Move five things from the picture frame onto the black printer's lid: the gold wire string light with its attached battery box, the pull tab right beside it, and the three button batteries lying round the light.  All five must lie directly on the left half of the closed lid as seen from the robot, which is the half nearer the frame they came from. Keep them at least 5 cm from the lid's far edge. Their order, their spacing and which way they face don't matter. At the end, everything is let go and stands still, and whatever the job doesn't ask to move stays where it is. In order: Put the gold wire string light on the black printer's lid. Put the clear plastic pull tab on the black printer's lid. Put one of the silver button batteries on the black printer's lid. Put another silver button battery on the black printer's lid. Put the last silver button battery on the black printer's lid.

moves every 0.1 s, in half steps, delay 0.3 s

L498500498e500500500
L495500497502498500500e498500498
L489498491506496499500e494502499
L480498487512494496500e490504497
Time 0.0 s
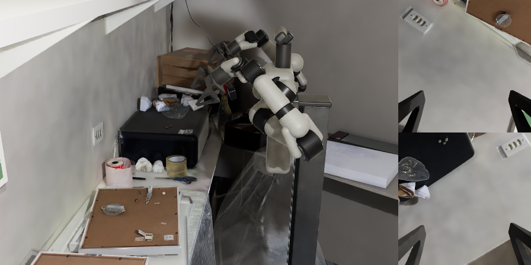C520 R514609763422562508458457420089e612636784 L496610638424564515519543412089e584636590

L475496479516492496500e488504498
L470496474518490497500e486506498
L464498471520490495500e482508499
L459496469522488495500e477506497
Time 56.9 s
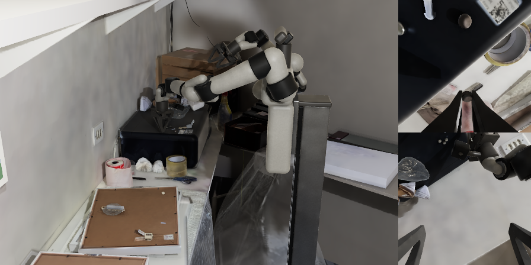C520 R514609763422562508458457420089e612636784 L460680750498600499560500420010e509611673

L501500504
L496500499
hold
hold
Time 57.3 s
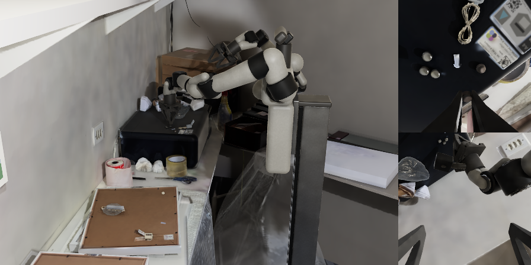C520 R514609763422562508458457420089e612636784 L467676760499600500559500419010e511611681

hold
hold
hold
hold
L500520500
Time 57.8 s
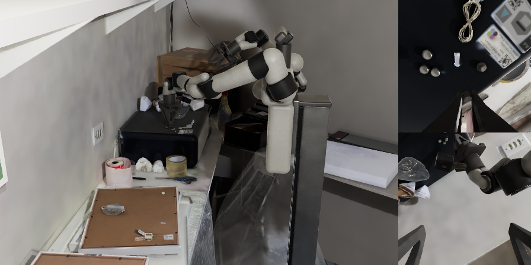C520 R514609763422562508458457420089e612636784 L466676760499600500559500419010e511611681

L500540500
L502542500
L505530507
L506516511502506502491
L503512510502506502491e505490509
L501508508503504504514e503488508
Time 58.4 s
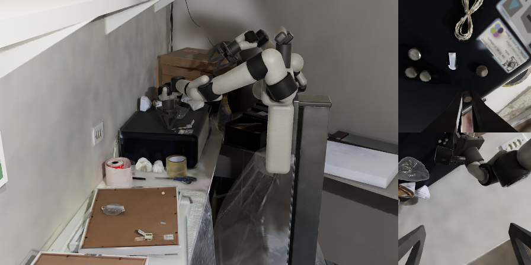C520 R514609763422562508458457420089e612636784 L465683758500600499562499421010e512613681

L501500506502504502513
L501498506502502502511
L503498504
L503498504
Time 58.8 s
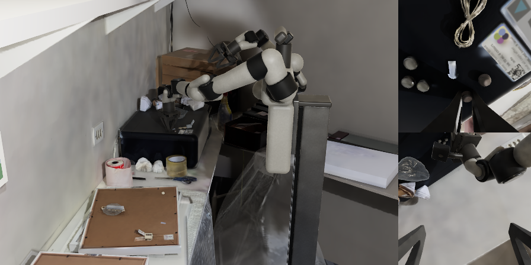C520 R514609763422562508458457420089e612636784 L466685759500600499561500420015e513613683

L503498506
L501498506
L501480504
L500462502
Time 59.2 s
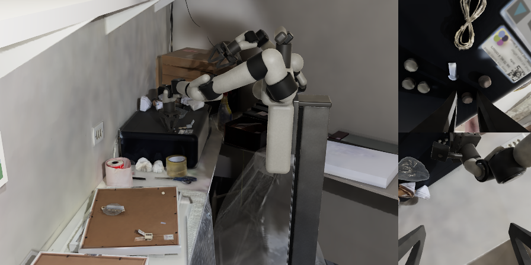C520 R514609763422562508458457420089e612636784 L466685759500600500560500420021e513613683

L499452478500500502507
L496458446498496500507
L491476419496492499500e477468424
L485488409496490501500e481468424
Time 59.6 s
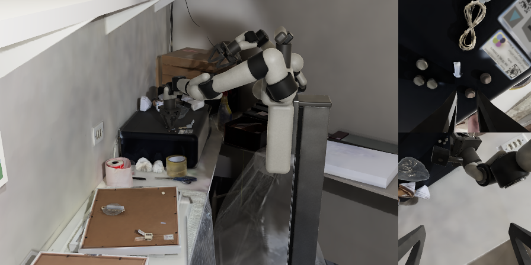C520 R514609763422562508458457420089e612636784 L466682761499600501559502419021e512611682

L486494415498492502500
L489494423498492502500
L493504420498492500500
L493506420500492502500
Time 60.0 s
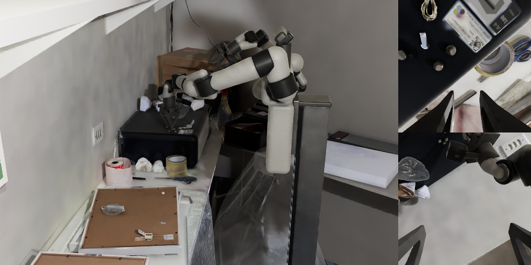C520 R514609763422562508458457420089e612636784 L467676747500600501561501421027e508606667

L493508418500492502500
L493510418498492500500e505480437
L491510420498494500500e508480440
L491508424500494502500
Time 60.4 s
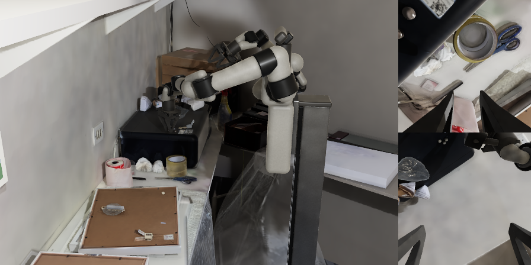C520 R514609763422562508458457420089e612636784 L467677733499600501564501423027e507604653

L495510424500494502500
L497514424500494500500
L495512424500494500500
L496512426500494500500
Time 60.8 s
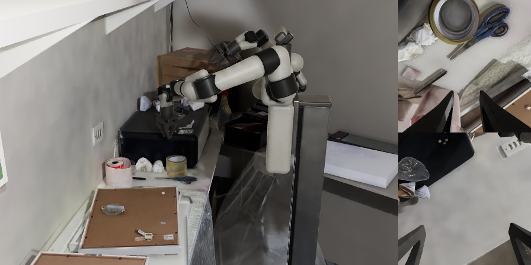C520 R514609763422562508458457420089e612636784 L466679718499600500567501426027e508601642

L500516425
L500516425500496500500
L500516425500494500500
L502518425
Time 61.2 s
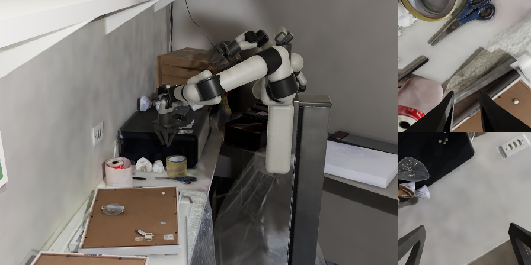C520 R514609763422562508458457420089e612636784 L465682704499600500570501429027e511600631

L502518427500496500500
L502520427500494500500
L502524427
L502528427502496500500
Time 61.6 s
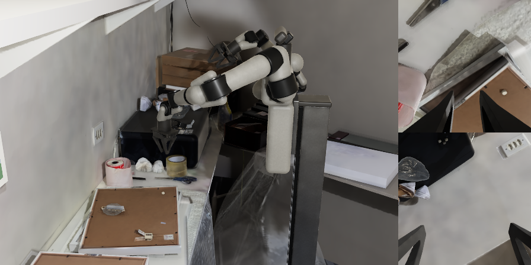C520 R514609763422562508458457420089e612636784 L465684689498600500572501431027e515598622

L502530429500494500500
L504532429
L503538433500496500500
L501540435
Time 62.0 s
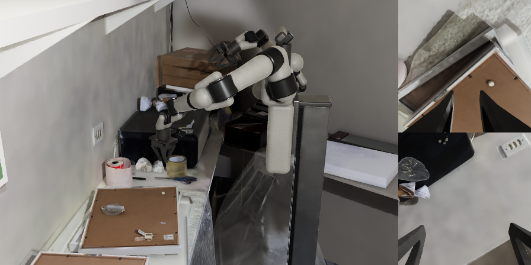C520 R514609763422562508458457420089e612636784 L465688675498600500575501434027e520597615

L500530454
L501530467500496498500
L498532474
L498536474
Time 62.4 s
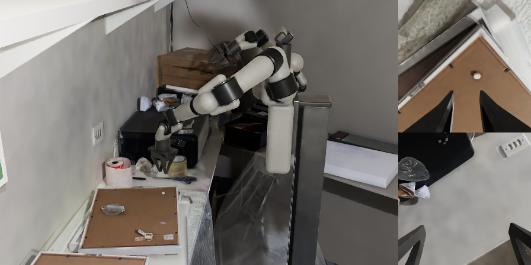C520 R514609763422562508458457420089e612636784 L465695664499600500577501436027e523598610

L499528480498498500500
L498522488
L499522494
L499524494
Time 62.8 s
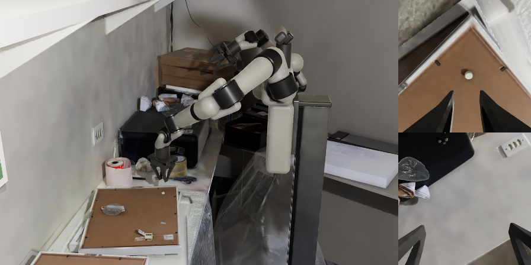C520 R514609763422562508458457420089e612636784 L465700659499600500578501437027e523600609

L500522500
L500520500
L497518496
L497518496
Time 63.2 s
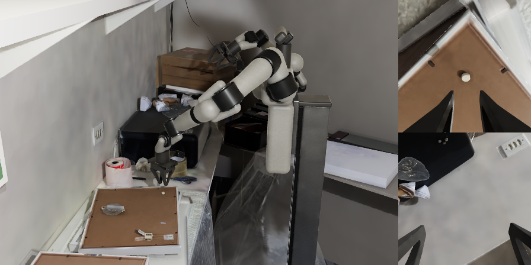C520 R514609763422562508458457420089e612636784 L466704658499600500578501438027e523602609

L498512498
L500506500
hold
hold
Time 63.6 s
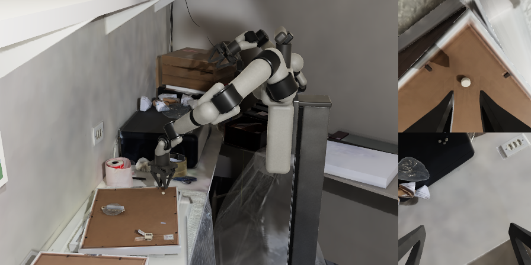C520 R514609763422562508458457420089e612636784 L466707658499600500578500438027e522604610

hold
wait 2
L500516500
L500528500
L500530502
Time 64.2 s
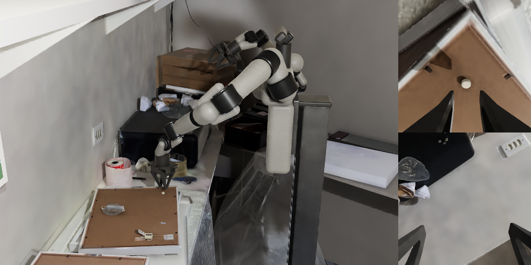C520 R514609763422562508458457420089e612636784 L465707658499600500578501438027e522604610

L500522502
L498512502
L498510500
L496506499500500502473
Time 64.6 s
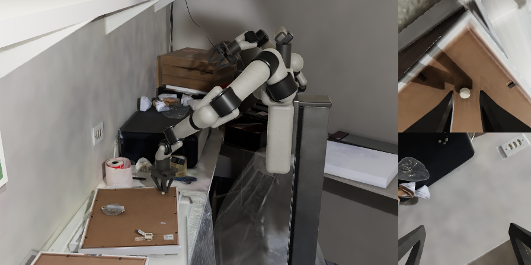C520 R514609763422562508458457420089e612636784 L466711658499600500578500438027e522607611

L496502499500500502473
L498500500502500500485
L498500500500500500491
L500502498500500500491
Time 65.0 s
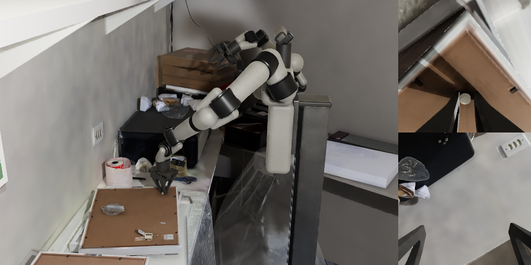C520 R514609763422562508458457420089e612636784 L466713658499600500578501438013e521608611

L500502498500500500492
L500486500
L500474498
L500430502
L498394502
L494374499
L495376495
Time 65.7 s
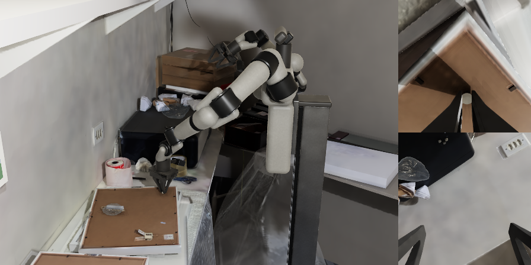C520 R514609763422562508458457420089e612636784 L466711658499600500578501437010e522606610

L497424496
L496466501
L504496499
L510500501
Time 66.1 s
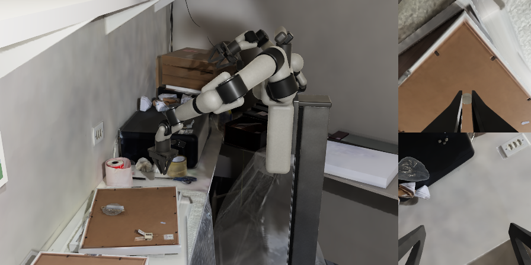C520 R514609763422562508458457420089e612636784 L465690658498600500578501438010e526595607

L508500501
L506500501
L502498502
hold
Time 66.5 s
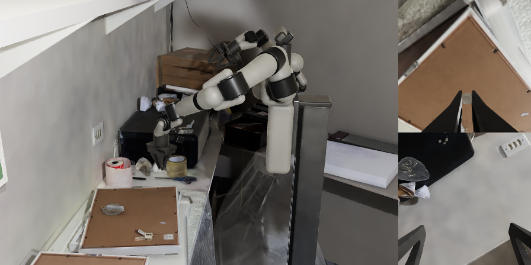C520 R514609763422562508458457420089e612636784 L464687658497600500578502438010e527593607

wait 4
L497500506e496502503
L486502518498504502491e487508510
L469502537497508505491e473518524
L451502557495512507491e459528538
L438502579495514511491e451538551
L438502604497518510491e446546564
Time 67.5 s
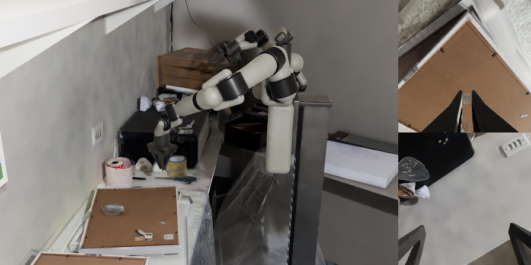C520 R514609763422562508458457420089e612636784 L465688660498600499577501436010e526594609

L441502623497518510491e444552577
L445498641499516510491e446554590
L453496656501516510491e452556602
L465490665503512508491e461556610
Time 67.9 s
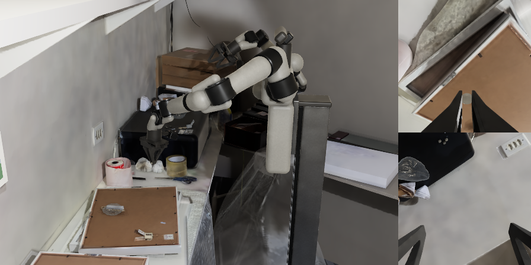C520 R514609763422562508458457420089e612636784 L453688676492600496570503428010e517601619

L479486669505510505491e472552615
L496484670506508503491e482546618
L511482664506506499491e492540618
L524480654506504497491e502532615
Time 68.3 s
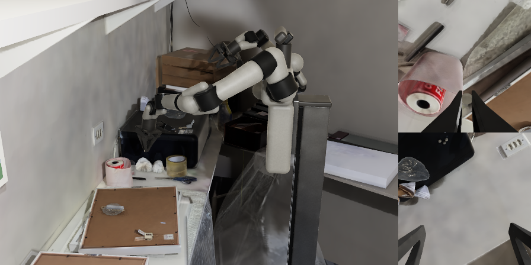C520 R514609763422562508458457420089e612636784 L444686705485599497562507422010e508611638

L534480641507502495491e509524608
L542480627507502491491e516516599
L546480609505500489491e518510588
L545482591503500490491e520504574
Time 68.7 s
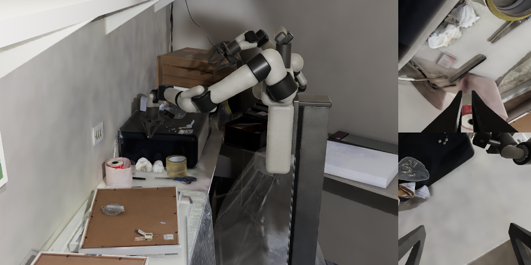C520 R514609763422562508458457420089e612636784 L445682732485599500559509420010e506617658

L543486575503500492491e518502558
L534490552503500494491e514500540
L520496527e509500523
L503500508e503500510
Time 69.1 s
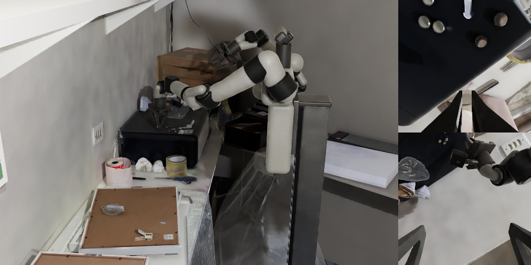C520 R514609763422562508458457420089e612636784 L455677756491600504559508420010e510619676

L493506495
L495506493
L495504495
L495504495
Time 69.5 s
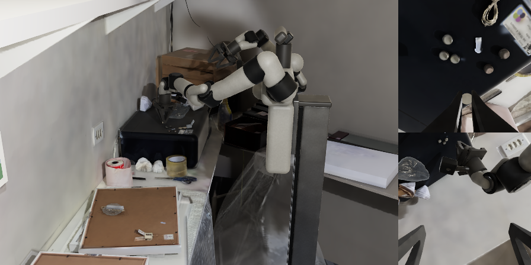C520 R514609763422562508458457420089e612636784 L459676762494600505558508419010e512619681

L495504497
L495502497
L495502497
hold
hold
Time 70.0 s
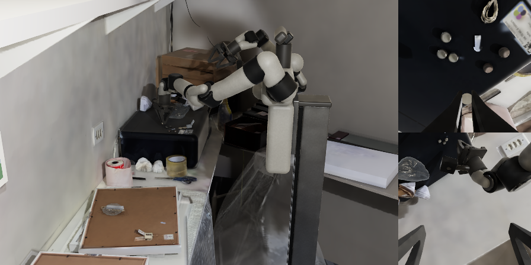C520 R514609763422562508458457420089e612636784 L459676761494600505558507419010e512619681

L500520500
L500540500
L500542500
L503528504e504490512
L503512510e504482512
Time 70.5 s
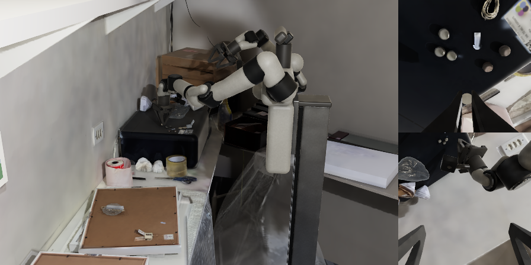C520 R514609763422562508458457420089e612636784 L458677761494600504559507420010e512620681

L503506510
L503500510502504502514
L503500506500504500513
L503498506500504500511
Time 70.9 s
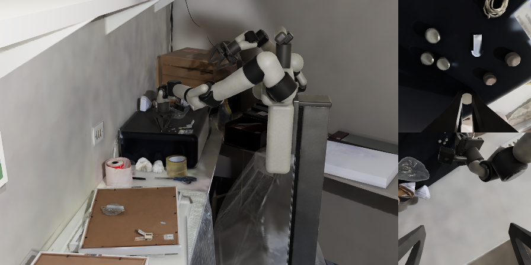C520 R514609763422562508458457420089e612636784 L458685760495600504561506421010e512619682

L503500504
L503498504
L503498504
hold
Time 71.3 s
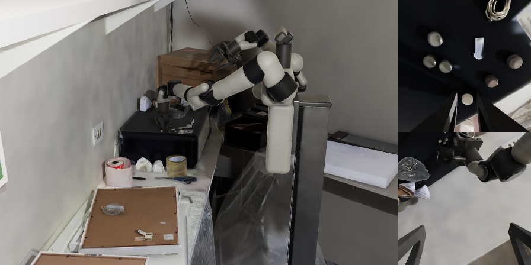C520 R514609763422562508458457420089e612636784 L458685760494600504560506421021e513619683

L500480502
L500464502
L500430502500500502509
L498414498500500502509
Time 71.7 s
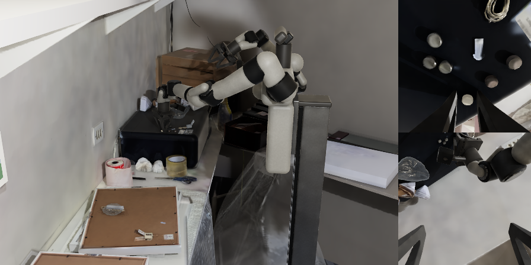C520 R514609763422562508458457420089e612636784 L458685760495600504560506420021e512618683

L495406497500500502506e490440489
L495406497e495432495
L491438493
L493478493
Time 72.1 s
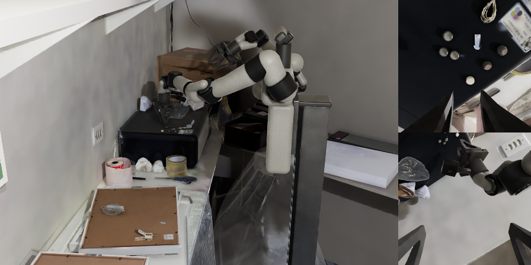C520 R514609763422562508458457420089e612636784 L459672762495600505558507419029e511615681

L499502494
L499502494
L501502496
L501502496
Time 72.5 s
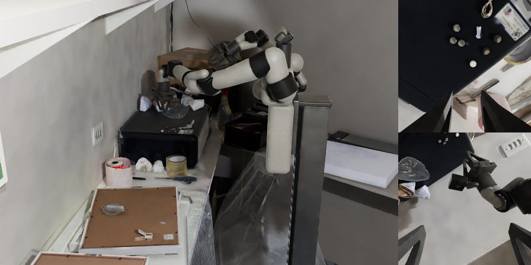C520 R514609763422562508458457420089e612636784 L458662762493600506558509419029e511607680

hold
hold
hold
hold
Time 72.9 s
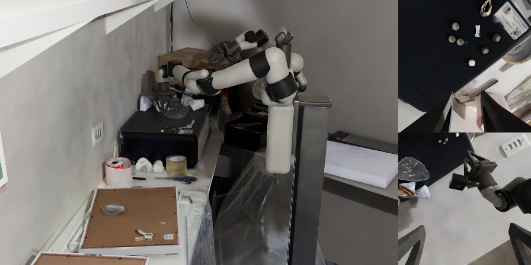C520 R514609763422562508458457420089e612636784 L458662761493600505558508419029e511607680

hold
hold
hold
hold
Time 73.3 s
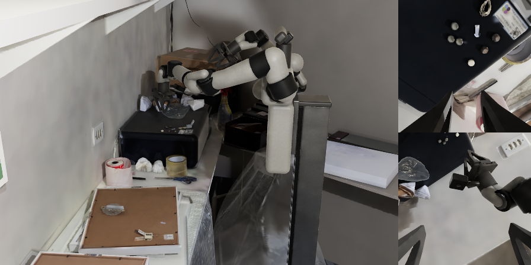C520 R514609763422562508458457420089e612636784 L458662761494600505559508419029e511607680

hold
hold
hold
hold
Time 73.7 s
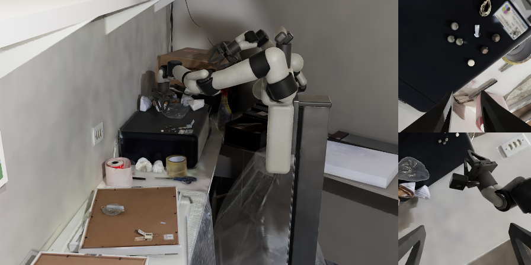C520 R514609763422562508458457420089e612636784 L458662761494600505559508419029e511607680

hold
hold
hold
hold
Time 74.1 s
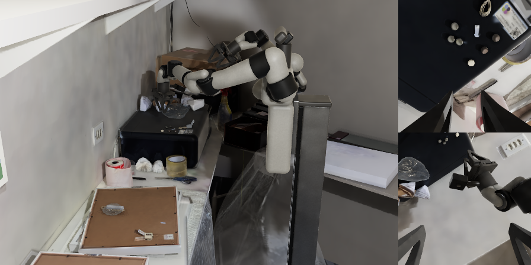C520 R514609763422562508458457420089e612636784 L458662761494600505559508419029e511607680

done
